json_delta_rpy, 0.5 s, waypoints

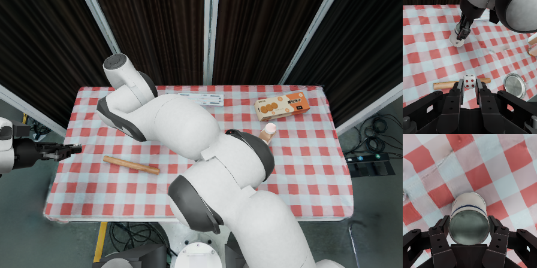R 605 191 72, -1 0 -100, -87 49 0, 55. L 390 336 272, 36 -51 -79, -38 -85 37, 17. Camera 167 -45 893, 39 -1 -92, -2 -100 0

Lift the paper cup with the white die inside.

{"right": {"position": {"x": 0.1, "y": 0.2, "z": 0.1}}, "left": {"rotation": {"roll": -0.1, "pitch": 0.0, "yaw": 0.0}, "grip": 0.00}}
